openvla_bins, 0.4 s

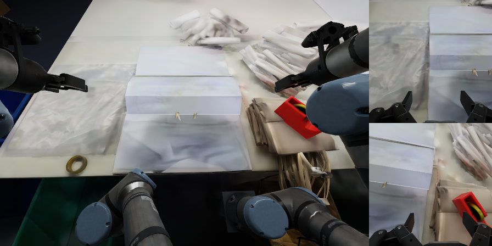R 364 -125 473, 4 8 100, 98 -18 -3, 88. L -350 -106 423, 0 -2 100, 100 -1 0, 87. Camera 751, 1 -47 -88

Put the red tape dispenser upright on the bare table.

187 138 162 94 121 92 255 128 128 128 128 128 128 253
